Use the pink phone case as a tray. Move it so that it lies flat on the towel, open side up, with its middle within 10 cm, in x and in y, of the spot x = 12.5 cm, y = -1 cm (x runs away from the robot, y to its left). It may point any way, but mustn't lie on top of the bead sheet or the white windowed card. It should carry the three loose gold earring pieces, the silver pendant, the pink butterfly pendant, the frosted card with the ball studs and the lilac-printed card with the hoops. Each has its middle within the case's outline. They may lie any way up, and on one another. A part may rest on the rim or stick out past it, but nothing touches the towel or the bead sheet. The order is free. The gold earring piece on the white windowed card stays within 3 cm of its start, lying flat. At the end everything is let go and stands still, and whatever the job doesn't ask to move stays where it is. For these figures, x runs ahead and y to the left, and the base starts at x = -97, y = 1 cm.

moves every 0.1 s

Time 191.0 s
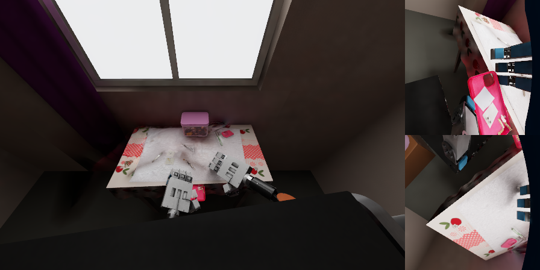C549 R535672318545589510526498404141e626638264 L474677304462592509466476591063e411637219 E492549

R491501488498501501500
R495501493
R495500493
R492500490
R491501488
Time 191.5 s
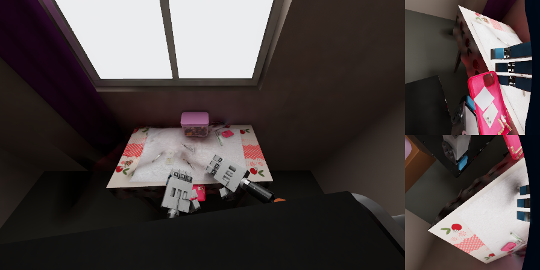C549 R531672313545589509525497403141e622639261 L474677304462592509466476591063e411637219 E492549

R495501493
R495500493
R493500490499501500500
R491501488
R494501492
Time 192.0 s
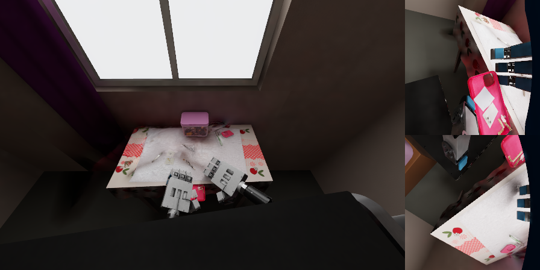C549 R528672310545589508525497403141e619639259 L474677304462592509466476591063e411637219 E492549

R500500500500500500500
R500500500
R501503501
R503501503
hold
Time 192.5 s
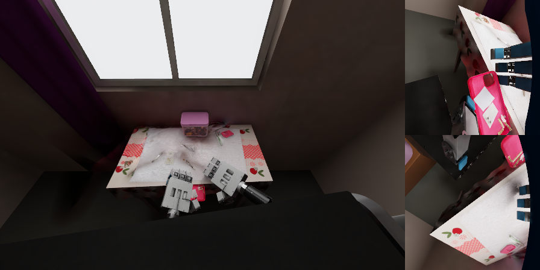C549 R528672310544589508525497403141e619639259 L474677304462592509466476591063e411637219 E492549

R501487501
R501475501499500500500
R499484500
R499496500
hold
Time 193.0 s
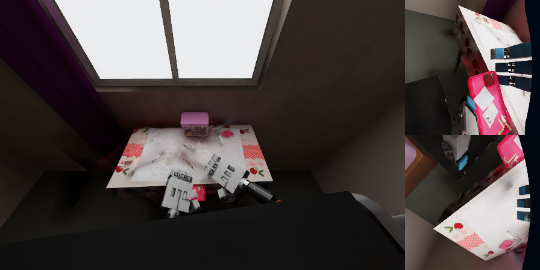C549 R529666311545589508525496403141e617639261 L474677304462592509466476591063e411637219 E492549

hold
R498502498500501500500
R497504497500503500500
R498505497499503500500
R498505497499503500500
R498504497
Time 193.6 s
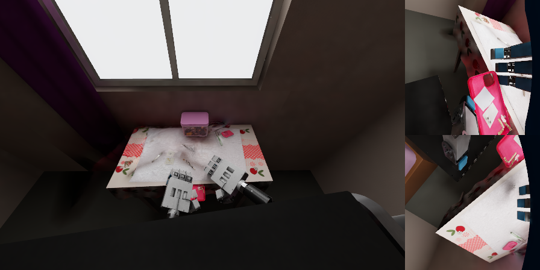C549 R528668310545589505520495402141e615640259 L474677304462592509466476591063e411637219 E492549

R498503497500502500500
R498503497
R498503497500502500500
R499503498
R499502498500501500500
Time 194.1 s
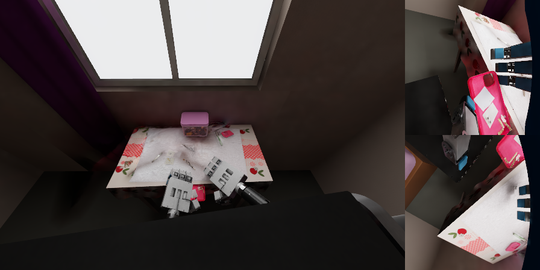C549 R527670308545589503517495401141e614640257 L474677304462592509466476591063e411637219 E492549

R499502498
R499502499500501500500
R499502499e497501492
R499502499e497501492
R499502499500501500500
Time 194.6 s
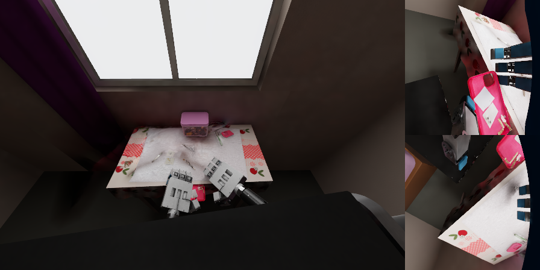C549 R526671308545589503515496401141e613640254 L474677304462592509466476591063e411637219 E492549

R500502499
R500502499
R499502499
R499502499
R500502499
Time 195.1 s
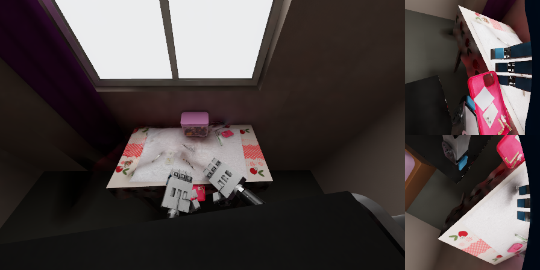C549 R526672308545589503514496401141e612640253 L474677304462592509466476591063e411637219 E492549

R500502500
R500502500
hold
hold
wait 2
R499501498
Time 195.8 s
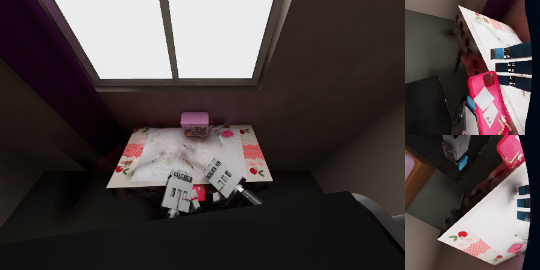C549 R526672308545589503514496401141e612640253 L474677304462592509466476591063e411637219 E492549

R497501496
R495500492499500501500
R492500488
R500500500500500500500
R500500500500500500500
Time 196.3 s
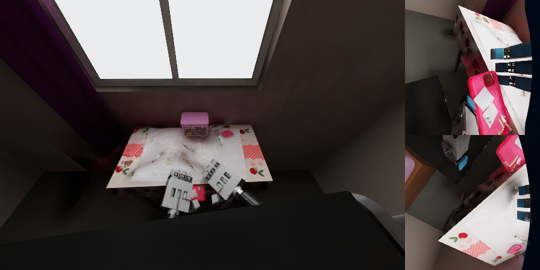C549 R525672306544590503514496401141e611640252 L474677304462592509466476591063e411637219 E492549

R497501496
R498500497
R500487499
R500475500
R499484500
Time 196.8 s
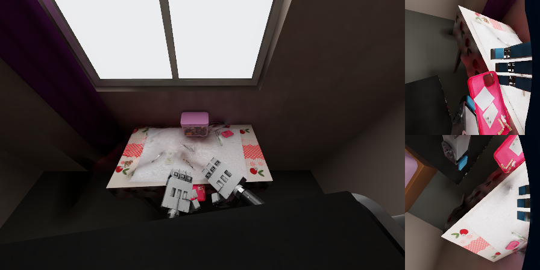C549 R524666305544590502514496401141e609640252 L474677304462592509466476591063e411637219 E492549

R499497500
hold
hold
R501502500
R502504499
R502505499
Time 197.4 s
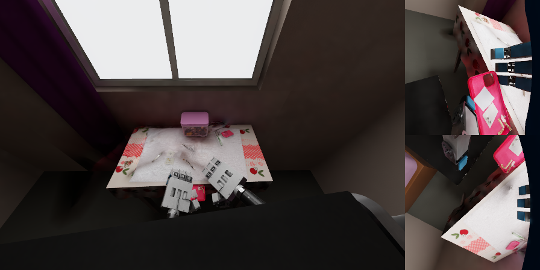C549 R525667305544590502514496401141e610640252 L474677304462592509466476591063e411637219 E492549

R501505500
R501504500
R502503499
R502503499
R501503500
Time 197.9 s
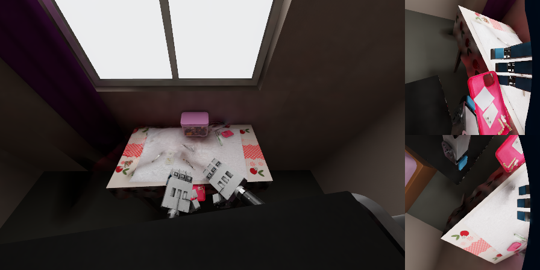C549 R526669305544590502514496401141e611640252 L474677304462592509466476591063e411637219 E492549

R501503500
R501503499
R501503499
R501502500
R501502500
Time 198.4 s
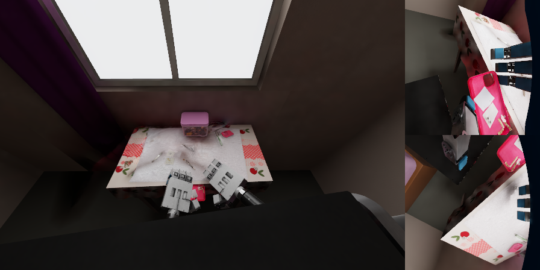C549 R526670305544590502514496401141e612640251 L474677304462592509466476591063e411637219 E492549

R501502500
R501502500
R500502499
R500502499
R500503500
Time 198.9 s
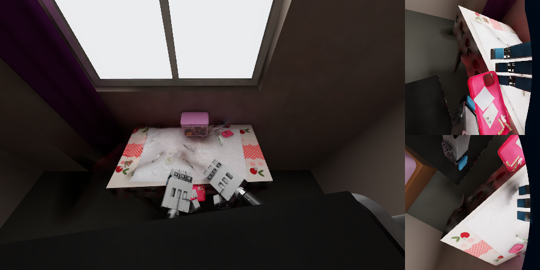C549 R526671305544590502514496401141e613640251 L474677304462592509466476591063e411637219 E492549

R500503500
hold
hold
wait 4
R500501500
hold
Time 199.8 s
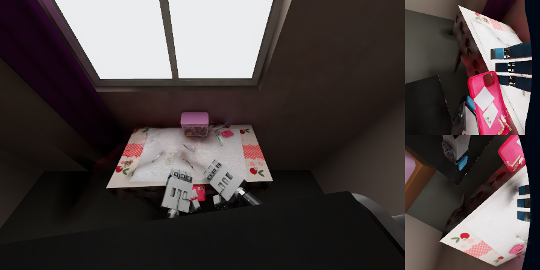C549 R526672305544590502514496401141e613640251 L474677304462592509466476591063e411637219 E492549

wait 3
R499500499
R498500499
R498500499500499500500
R498500498
R498500498
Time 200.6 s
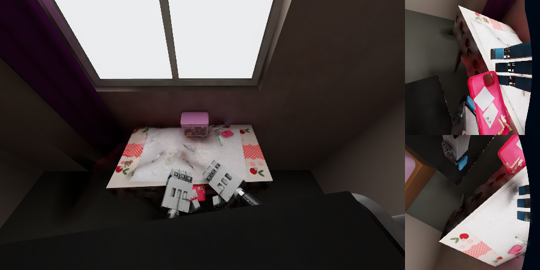C549 R525672305544590503515496401141e613640251 L474677304462592509466476591063e411637219 E492549

R498500499
R498500499
R498500499
R498500499
hold
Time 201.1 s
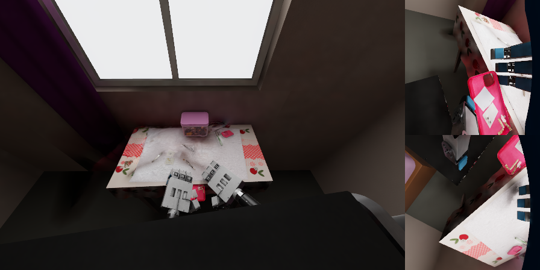C549 R524672304544590503515496401141e612640251 L474677304462592509466476591063e411637219 E492549

R499500499
R498500499
R498500499
R498500499
R498500499
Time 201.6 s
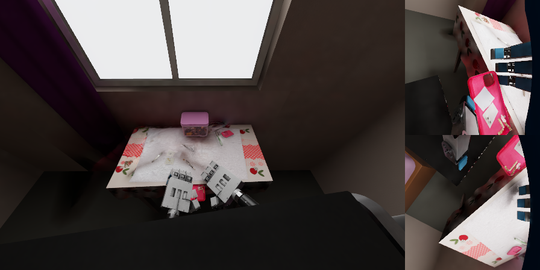C549 R523672304544590503515496401141e611640251 L474677304462592509466476591063e411637219 E492549

R498500499
R498500499
R498500499
R498500499
R498500499
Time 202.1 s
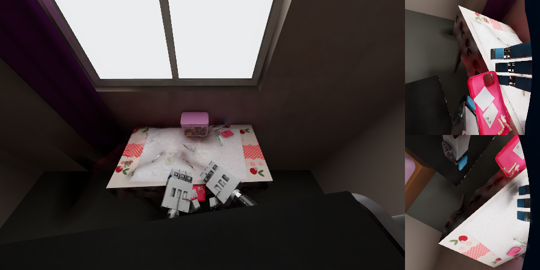C549 R522672303544590503515496401141e610640251 L474677304462592509466476591063e411637219 E492549

R498500499499499500500
R498500499
R500500500
R500500500
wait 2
R498500498
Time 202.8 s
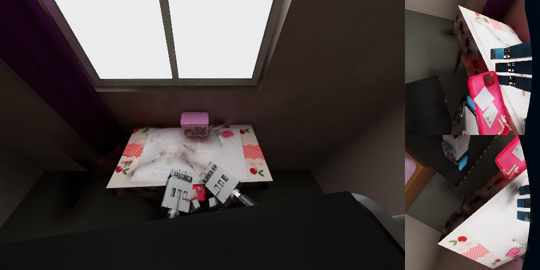C549 R522672303544590503516495401141e609640251 L474677304462592509466476591063e411637219 E492549

R497500495
R495501493
R494501492
R493501490499499501500
R493501490
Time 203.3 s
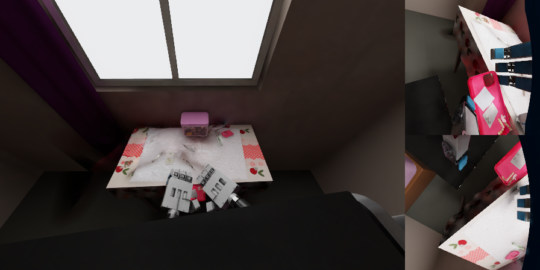C549 R518672299543590503517495402141e607640249 L474677304462592509466476591063e411637219 E492549

R494501490
R494501489499499500500
R494500489e498500503
R500500500500500500500
R500500500500500500500
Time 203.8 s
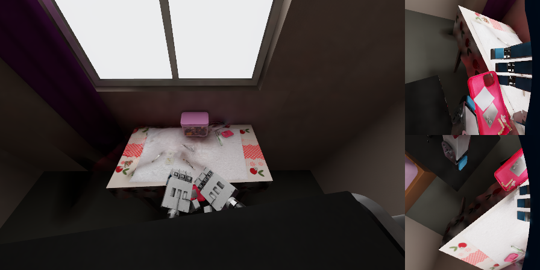C549 R517672296543590503517495402141e606640250 L474677304462592509466476591063e411637219 E492549

R498500496
R499498498
hold
hold
hold
hold
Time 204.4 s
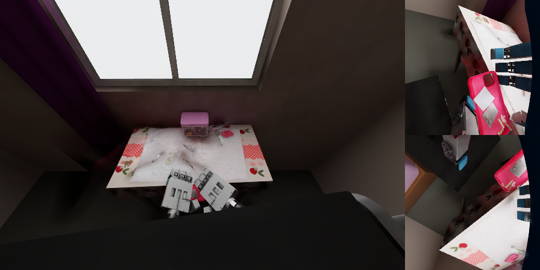C549 R516672295543590502517494402141e606640249 L474677304462592509466476591063e411637219 E492549

R501501495500499500500
R502502491499498501500
R501501492
R501499493
R501498493
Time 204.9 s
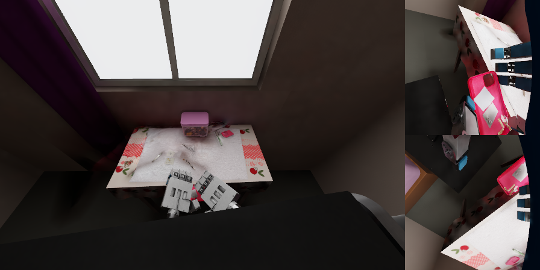C549 R517672291542591502519493402141e607640247 L474677304462592509466476591063e411637219 E492549

R500498493
R500499496
R501494499
R503488501
R504487504
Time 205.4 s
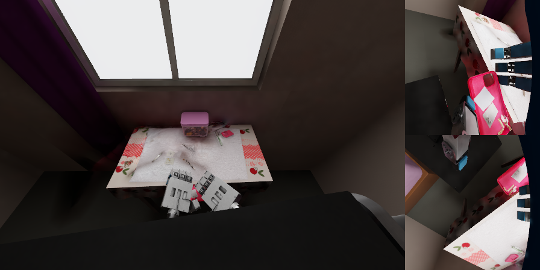C549 R518669290542591502519493402141e607640246 L474677304462592509466476591063e411637219 E492549

R505487506
R503492504
R501498501
hold
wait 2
R503499505
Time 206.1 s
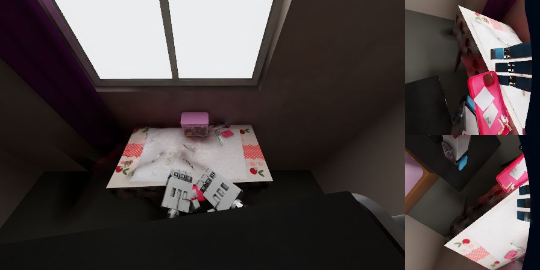C549 R519666292542591502519493402141e608640247 L474677304462592509466476591063e411637219 E492549

R507498510501499499500
R509498511
R508498510
R508498511500499500500
R509499511
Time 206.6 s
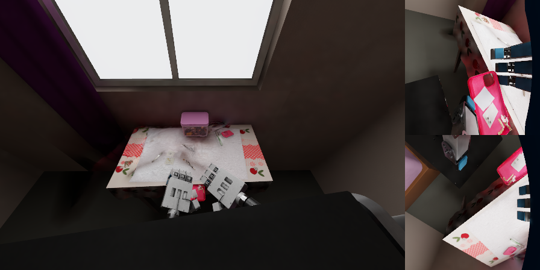C549 R524665297543590503521494402141e611640250 L474677304462592509466476591063e411637219 E492549

R508499510501499500500
R507498509 L500499499
R508498510 L500499498
R509498511501499499500
R509498511e509498514 L500500498
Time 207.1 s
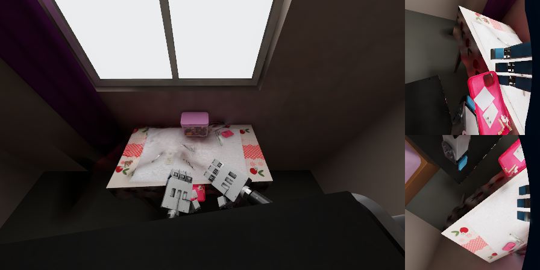C549 R528664303544590505522495403141e616640254 L474677303462592509466476591063e411637219 E492549

R508499511e510498515 L500499498
R508499511 L500499498
R508498510501499500500
R508498510 L499499499
R509498511501499499500 L499498498
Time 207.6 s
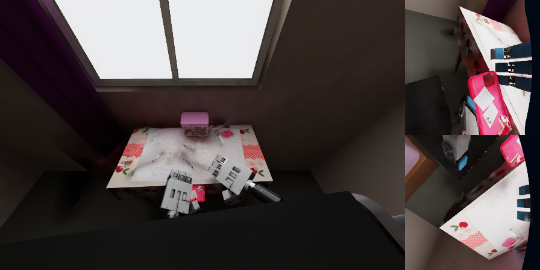C549 R533663308544590507524496403141e621639260 L474677303462592509466476591063e411638218 E492549

R509498511 L499498498
R508498511 L499498498
R508498511e511495516 L499499498500500499500
R509498511501499499500e512494517 L499499498
R508498510 L499498498
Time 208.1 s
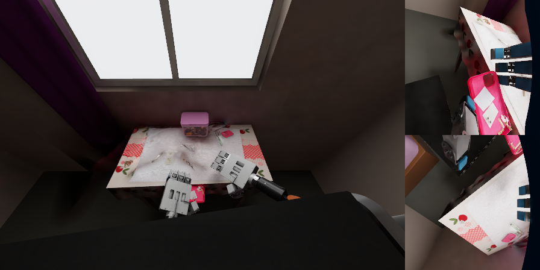C549 R537663314545589508525496403141e626637266 L473676302462592509465477591063e409638217 E492549

R503499505 L497494498500500496500
R501500501 L494490498500500492500
L492490498500500492500
L494493498500500495500
L493494501500500496500
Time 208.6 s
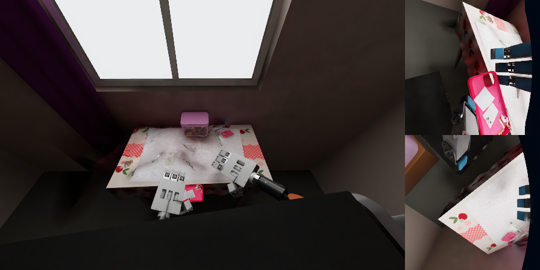C549 R538662315545589508525497403141e627637267 L470671301473596509463481591063e403639216 E492549

Re502498505 L491493504500500495500
Re503498505 L490493505500500495500
L489493505500500496500
L492494504500500497500
L493497506
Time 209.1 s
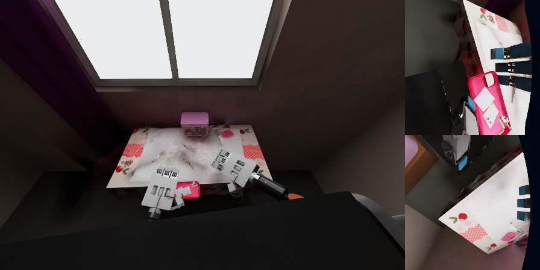C549 R538662315545589508525497403141e627637267 L466668304481598509462484591063e397640216 E492549

L492498509500500499500
L491497510500500498500
L491497510
L491498510501500499500
L491498510
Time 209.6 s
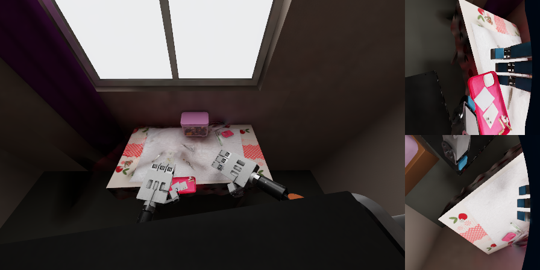C549 R538662315545589508525497403141e627637268 L461667309484598510461485591063e392641219 E492549

L492498508500500499500
L492498509
L492498510500500499500
L492497511500500498500
L491498511
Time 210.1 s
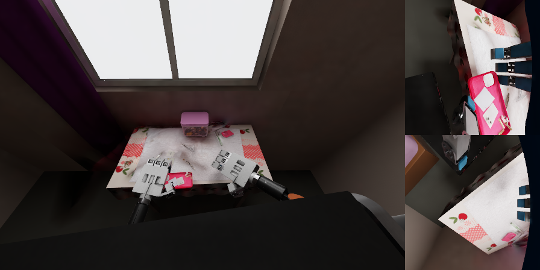C549 R538662315545589508525497403141e627637268 L456666314486599509461486591063e389641222 E492549

L491498510501500499500
L492498510501500498500
L493498509
L493498510
L493499511
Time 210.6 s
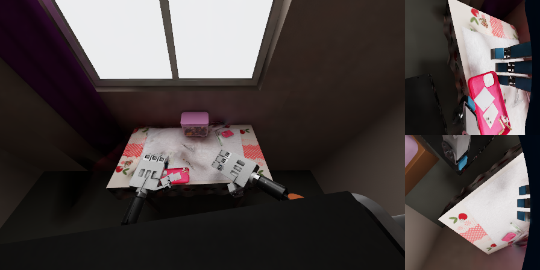C549 R538662315545589508525497403141e627637268 L452666320488599510461486591063e385640225 E492549

L493499512
L494499512499499500500
L494500512
L494500512
L494499509
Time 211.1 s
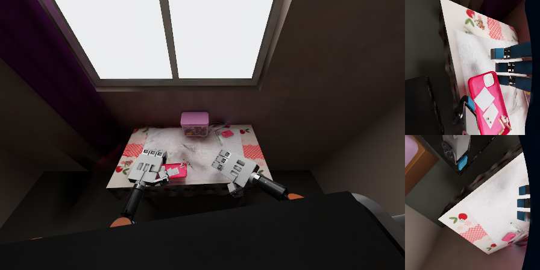C549 R538662315545589508525497403141e627637268 L449665326488599509460487591063e384640229 E492549

L494499510
L494500512
L494500512
L495500512
L495500512
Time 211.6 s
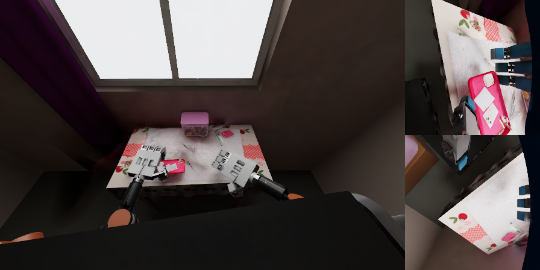C549 R538662315545589508525497403141e627637268 L446666333488599509460487591063e383639233 E492549

L494500512499500499500
L495500510
L495500511
L494500512
L494500512
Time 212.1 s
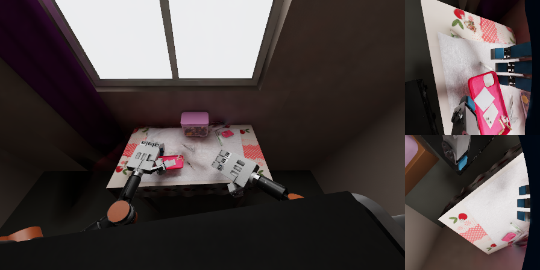C549 R538662315545589508525497403141e627637268 L443666339489599508460488591063e381638237 E492549

L495500512
L494500513
L494500513
L495499510
L495499510
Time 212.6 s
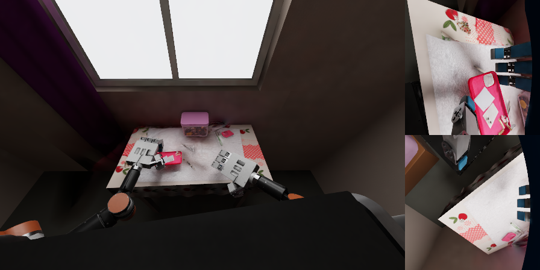C549 R538662315545589508525497403141e627637268 L440666345489599508460488591063e380636241 E492549

L495500512
L494500512
L494500512
L494500513499500500500
L494500513
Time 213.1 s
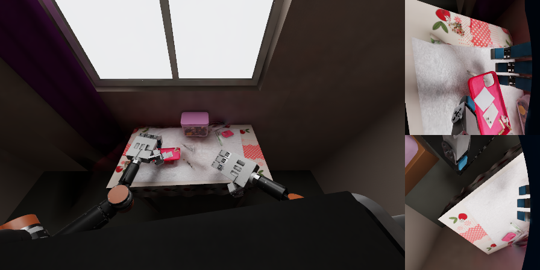C549 R538662315545589508525497403141e627637268 L437666352489599507460489591063e380635245 E492549

L496500510
L496500510
L495500512
L494499512
L494500512
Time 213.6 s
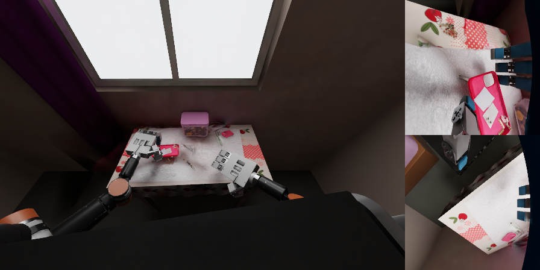C549 R538662315545589508525497403141e627637268 L435667358489599507460489591063e379633250 E492549

L494500512
L494500512
L495500511
L495500511499500500500
L495501512
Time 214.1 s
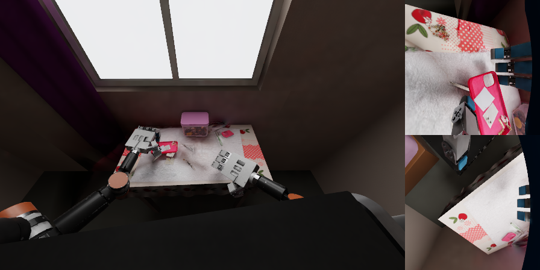C549 R538662315545589508525497403141e627637268 L432667365489599506460490591063e378630255 E492549

L495501512
L495501512
L495501512
L496501511
L497500509
